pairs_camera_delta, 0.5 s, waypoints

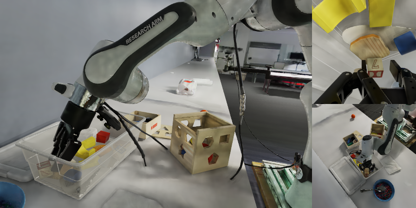R -266 154 511, -45 90 1, 56 29 -78, 48. Camera 357, 8 -96 -29

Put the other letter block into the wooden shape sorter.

position x=-8 y=+2 z=+0 rotation rx=+0.1 ry=+0.1 rz=+0.9
